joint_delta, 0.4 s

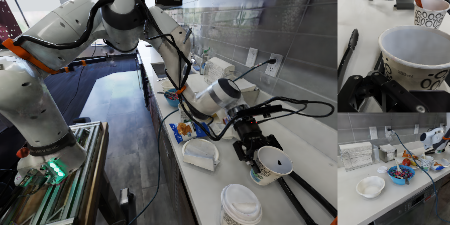R joints 29 60 -41 -92 -42 129 -54, 661 -249 98, -1 -92 -40, -100 1 0, 78. Camera 315 -445 496, 17 81 -55, 97 -23 -3

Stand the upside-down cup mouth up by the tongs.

R497500504501500504500501
